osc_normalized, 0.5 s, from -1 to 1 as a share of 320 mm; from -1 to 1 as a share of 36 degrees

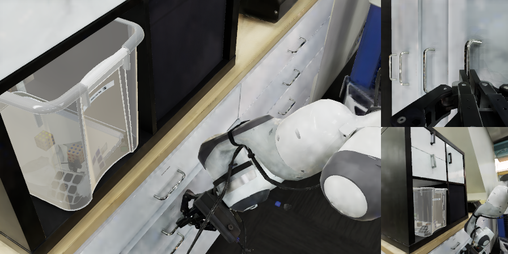R 719 -148 -247, 59 32 -74, 78 -2 62, 8. Camera 306 468 784, 39 -62 -68, -85 -53 0

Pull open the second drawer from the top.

[-0.442, 0.014, 0.002, 0.018, 0.229, -0.008, 0.99]
